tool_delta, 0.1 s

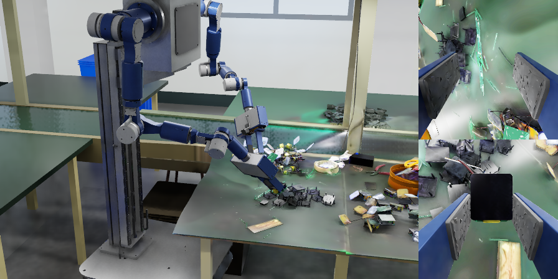R 235 760 1596, 63 74 24, 56 -22 -80, 38. L 190 739 1876, 14 79 -60, -57 56 60, 52. Base. Camera 865, 0 34 94, 100 0 0

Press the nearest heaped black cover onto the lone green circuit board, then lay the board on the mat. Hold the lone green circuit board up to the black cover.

R483545507478506531462 L500499495500500500499 B500500500
